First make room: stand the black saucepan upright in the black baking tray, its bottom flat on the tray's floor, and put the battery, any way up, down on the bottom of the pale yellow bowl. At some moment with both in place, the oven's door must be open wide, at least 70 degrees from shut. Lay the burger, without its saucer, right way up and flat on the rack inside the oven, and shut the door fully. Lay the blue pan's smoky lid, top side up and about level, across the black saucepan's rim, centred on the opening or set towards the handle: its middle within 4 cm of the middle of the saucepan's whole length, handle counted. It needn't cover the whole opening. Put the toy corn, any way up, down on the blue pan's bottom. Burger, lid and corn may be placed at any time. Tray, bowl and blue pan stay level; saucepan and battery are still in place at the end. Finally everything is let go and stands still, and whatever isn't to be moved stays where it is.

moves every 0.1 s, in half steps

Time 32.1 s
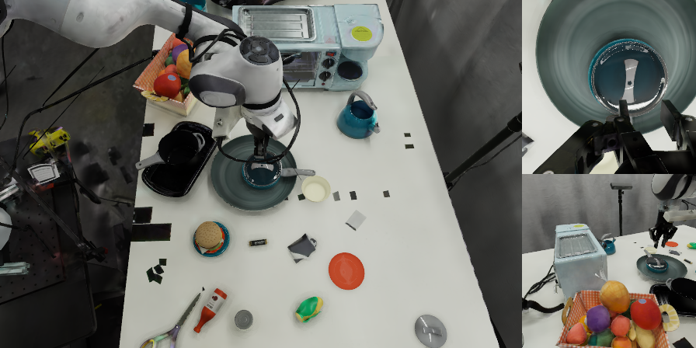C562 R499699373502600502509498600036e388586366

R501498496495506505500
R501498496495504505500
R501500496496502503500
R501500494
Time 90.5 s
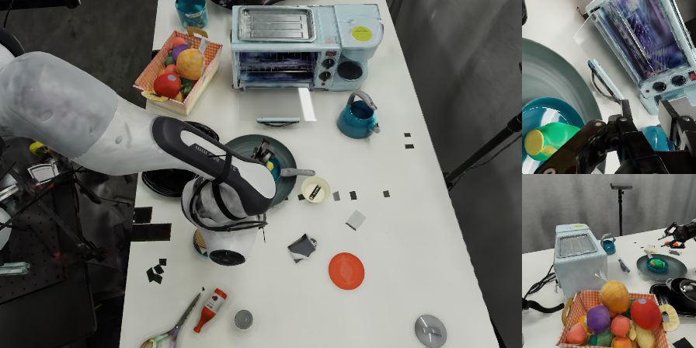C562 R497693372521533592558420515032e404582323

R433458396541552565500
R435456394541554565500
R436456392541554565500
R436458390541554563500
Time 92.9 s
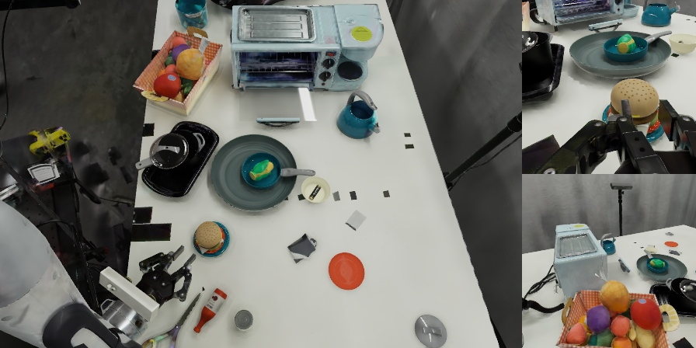C562 R454710309555526580582500443032e399580294

hold
hold
hold
hold
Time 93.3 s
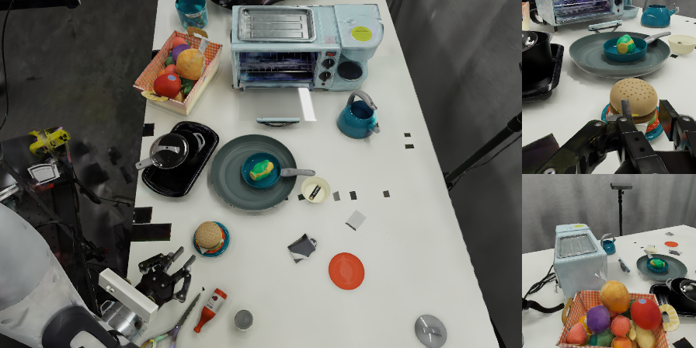C562 R454710308555526580582500443032e399581294

R513510518500500502540
R523522535500500502540
R533534550500500502540
R542544557500502502540
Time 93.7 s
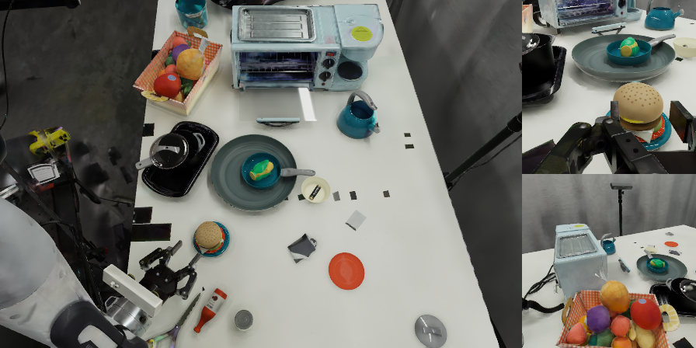C562 R456711312553524581584500445057e400582295

R548552556498504502535
R548556554496506503526
R547554548494506503518
R545550544494506503509
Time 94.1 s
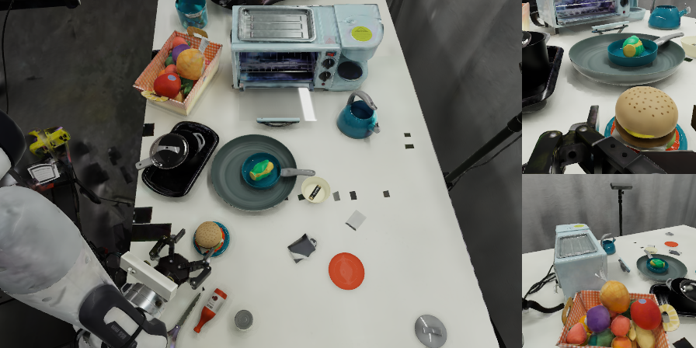C562 R461716321553523582584501445087e404587297

R539544535494506503500
R534538527494506503500
R527532518494506503500
R524528511494508503500
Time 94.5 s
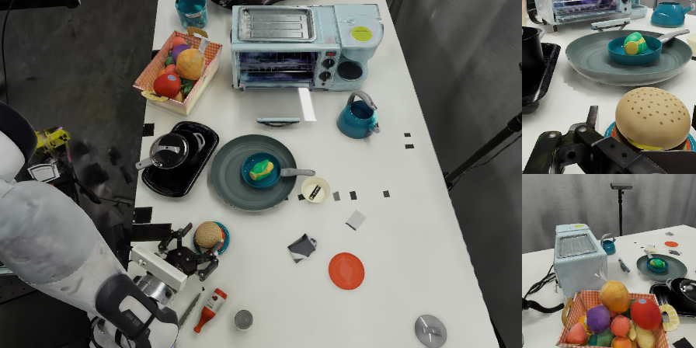C562 R464719325553523582584500446088e405590299

R519522505494508503500
R516518502494508503500
R514516500494506503500
R512516500494506503500
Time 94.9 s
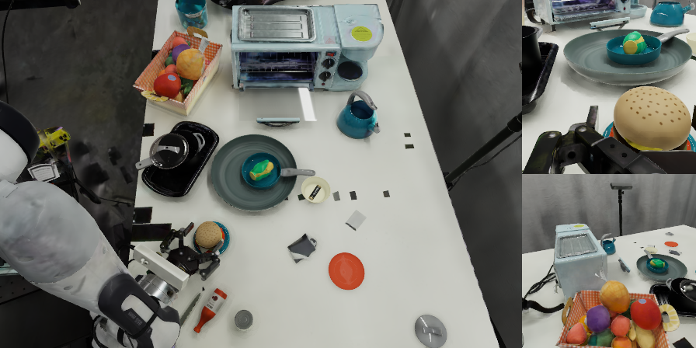C562 R465720326553523582584500445088e406591300

R512516500494506503500
R508514503494506503500
R505508503
R503504504
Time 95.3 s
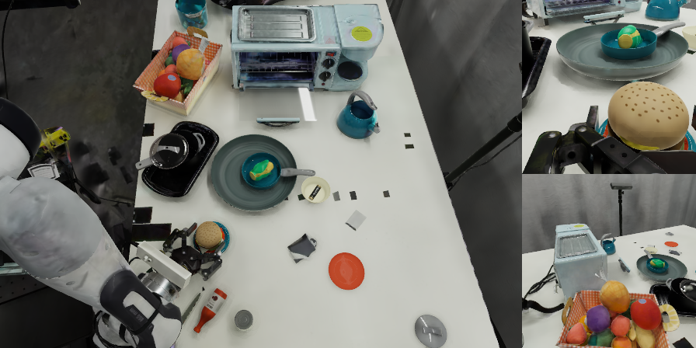C562 R466722326555526580582500443088e406591301

hold
R498498498
R497496496
R497496496
R495496497
R495496497
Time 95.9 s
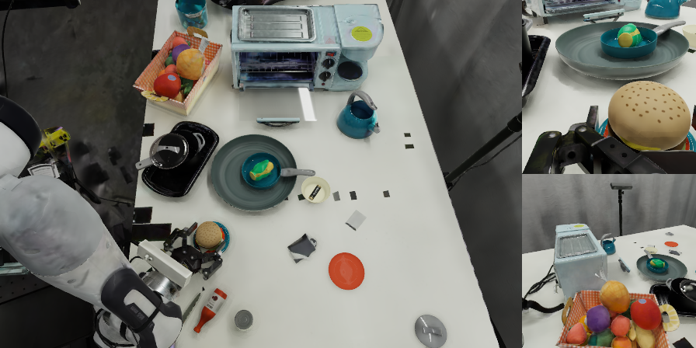C562 R467722326555526580582500443088e406591301

R497496496
R499496496
R499494496
R500494498
R500494498
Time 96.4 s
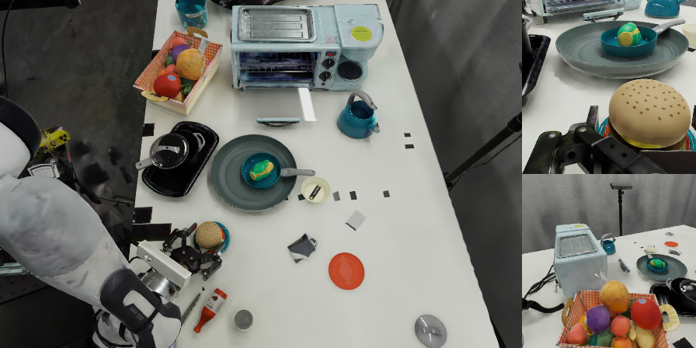C562 R466723326555526579582500443088e406591301

R500494500
R500494500
R500494502
R500494502
R500496502
hold
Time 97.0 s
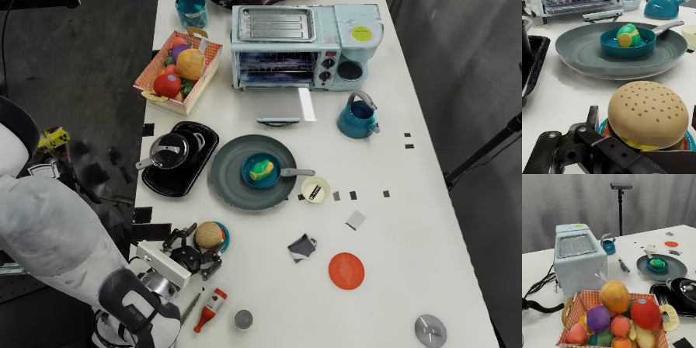C562 R466722326555526579582500443088e406590301

hold
hold
hold
R500500502502500500460
R500500502502500500460
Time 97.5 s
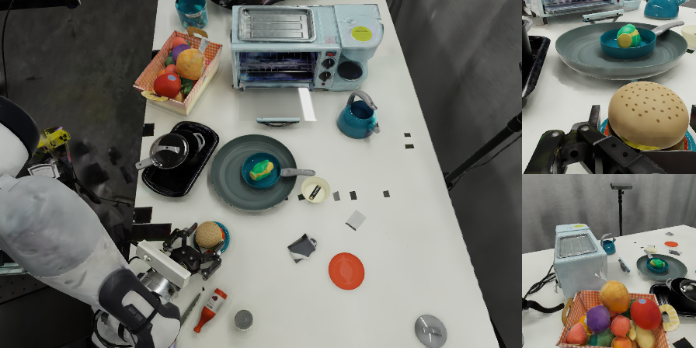C562 R466722326555526579582500443080e406590301

R500500502502500500460
R500500502502500500460
R500500502500500500460
R500500502500500500460
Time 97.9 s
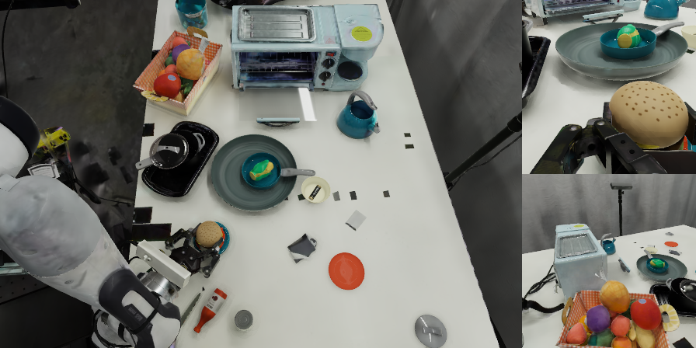C562 R466722326555526579582500443064e406590301

R500500500500500500460
R500500500500500500460
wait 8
R500470502
R503438504
R512398527
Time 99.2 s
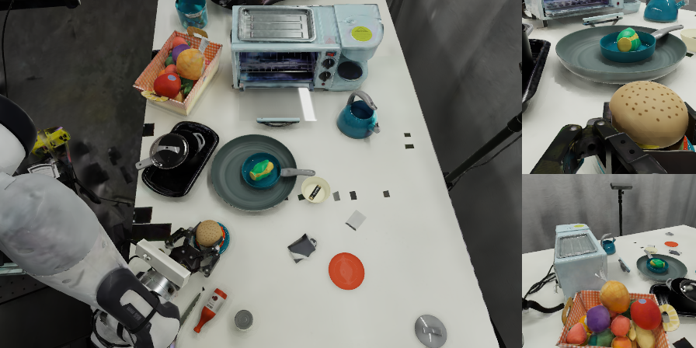C562 R467719326556525579582499443064e405587302

R521366546
R530356581501496504490
R535358606499494506490
R539392636497490508490
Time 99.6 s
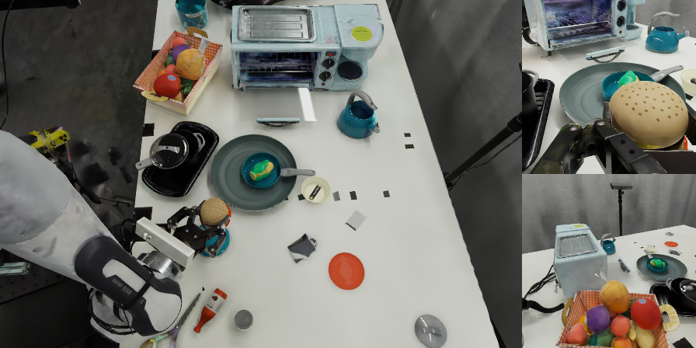C562 R472699336554522581583498445064e399575307

R542426654497486508490
R542460666499484506490
R544486668499482506490
R552500664499480506490
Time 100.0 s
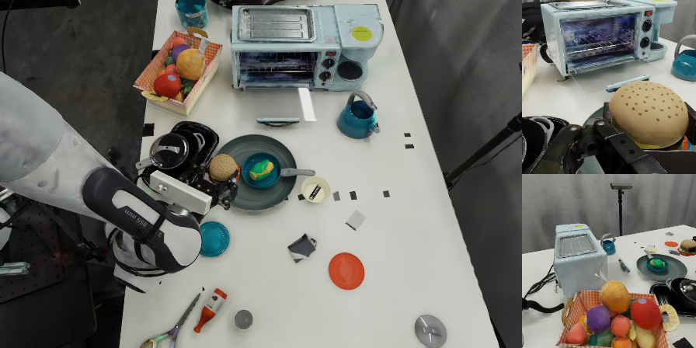C562 R476690358547521585588499452064e395568316

R559506661499480504490
R567510662499480504490
R572516664501480504490
R572524664501482504490
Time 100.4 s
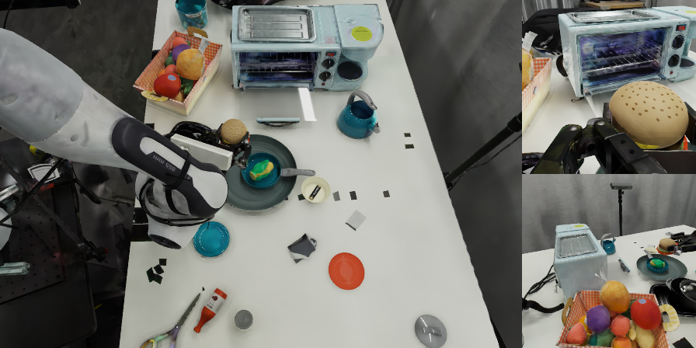C562 R483687386536520591593499464064e397572326

R574528663499484504490
R573536661499488504490
R575540661499490504490
R575546657499494504490
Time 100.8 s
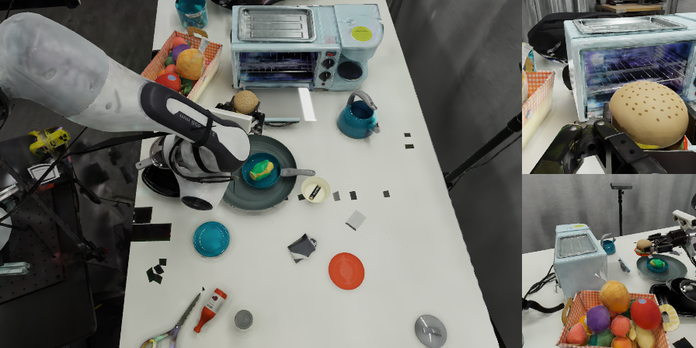C562 R490687409529519594596499471064e401580335

R574552653
R570554640
R564552626
R557546601
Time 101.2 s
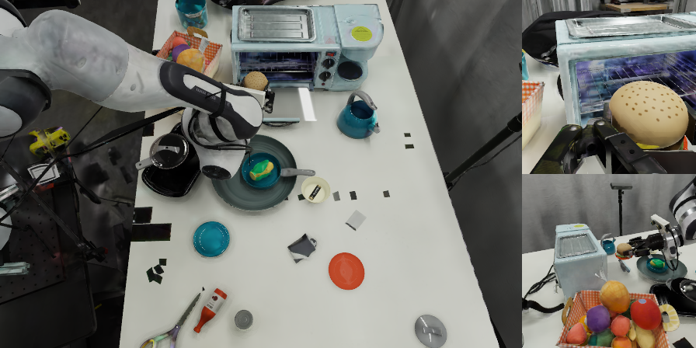C562 R497691428527519594596499473064e403590343

R550540580
R539532549
R532526530
R527522516
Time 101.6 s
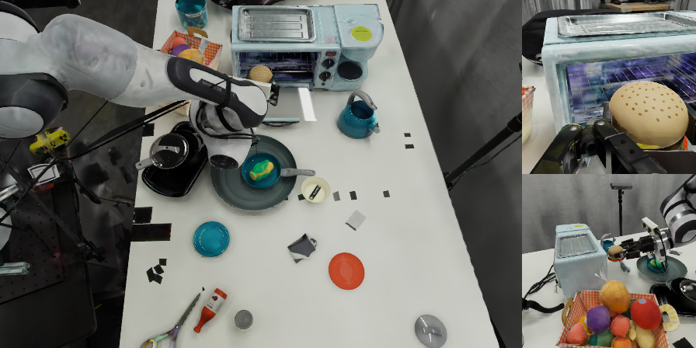C562 R500694435527519594596499473064e404596346

R522520511
R518518512
R516518510
R512516510
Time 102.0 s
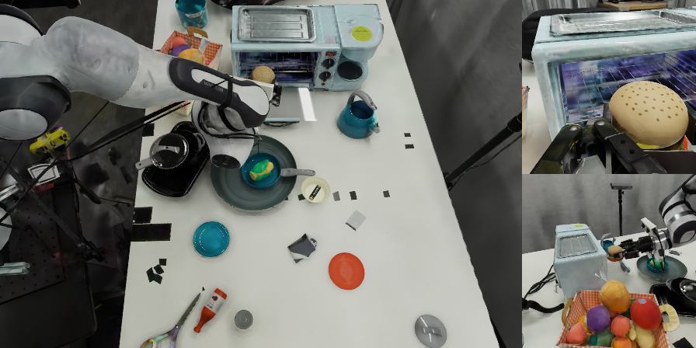C562 R501694435528520594596500472064e405597347

R506512511
R503508508
R502504502
R502500498
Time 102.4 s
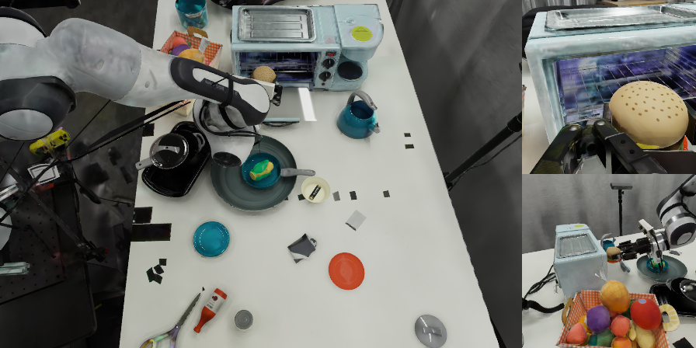C562 R502696437528520594596500471064e405600348

R501498496
R499496496
R498496498
R496498499
R496498501
R496496501
R496498501
R496498499
R496498499
R496498499
R496498499
R496498499
R496498499
R496498499
R498496498
R498496498
R498494498
R498496498
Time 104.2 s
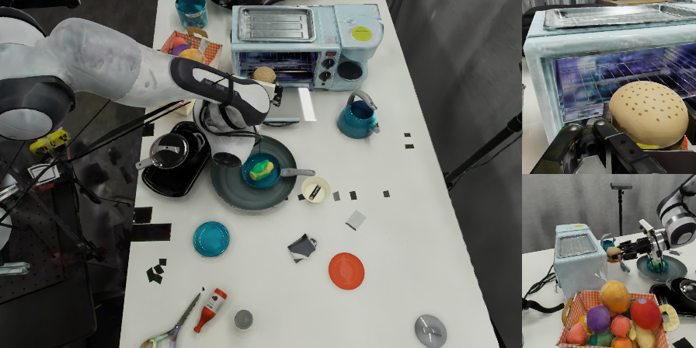C562 R502696436528521594596500471064e405600348

R498496498
hold
hold
hold
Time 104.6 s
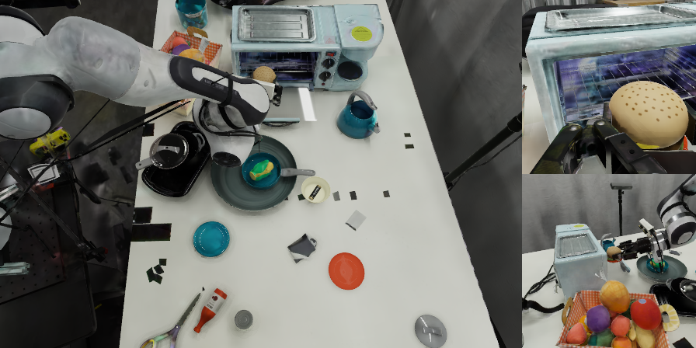C562 R502696436528521594596501471064e405599348

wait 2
R507500523
R513500549
R520500572502502500490
R527504591
R534514598500506500490
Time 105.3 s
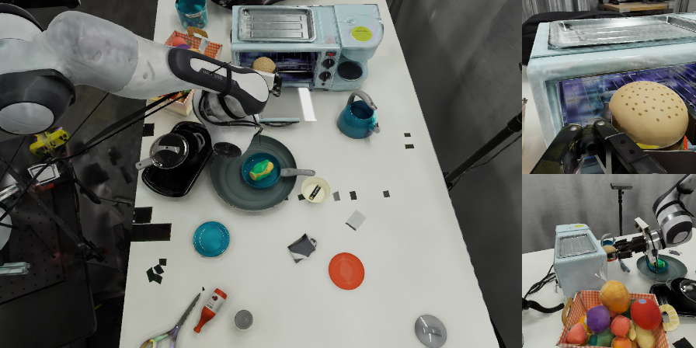C562 R502693444528519594596500472064e404601351

R538522600500506500490
R542526597500508502490
R544522597502508502490
R544518585502508500490
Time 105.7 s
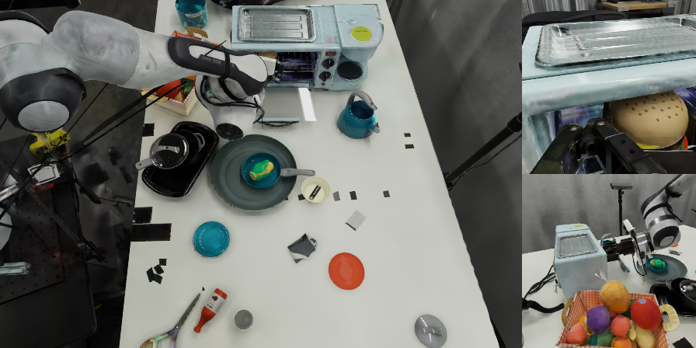C562 R504694457529520594596500471064e402609357

R542518571502506500490
R539526549502506500490
R535530533
R531528522
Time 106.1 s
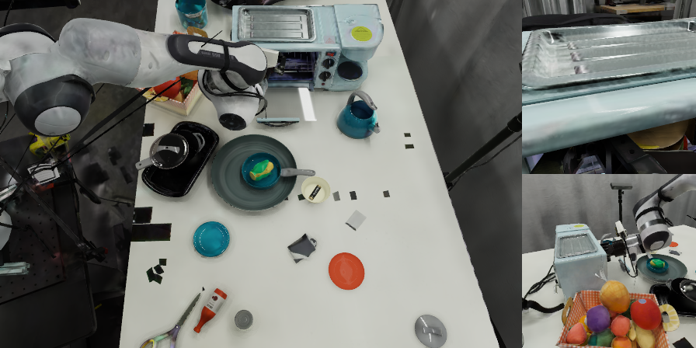C562 R506695464530518594595500470064e401617360

R526528514
R522524511
R519520507
R517518506
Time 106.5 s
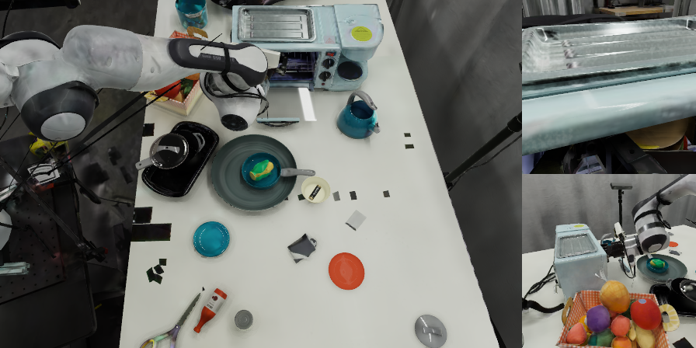C562 R508696465530517594595500469064e401621360

R515518506
R515518504
R511512507
R511500507
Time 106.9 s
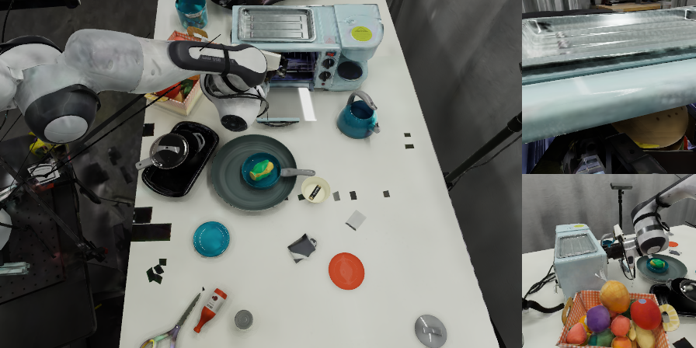C562 R508699465531518593595502468064e401624361

R511496505
R508496501
R506496499
R504496499
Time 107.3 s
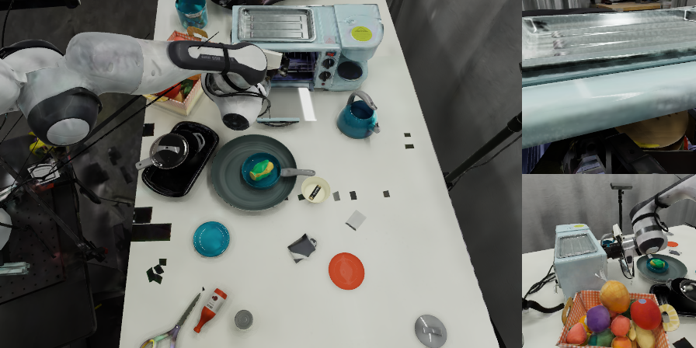C562 R509699466531519593595500468064e401626361

R502496498
R500496498
R500496498
R500496498
R500496498
R500496498
R500496498
R500496498
R498496498
R498496498
R498496498
R498496498
R498496498
hold
R500496500500500500521
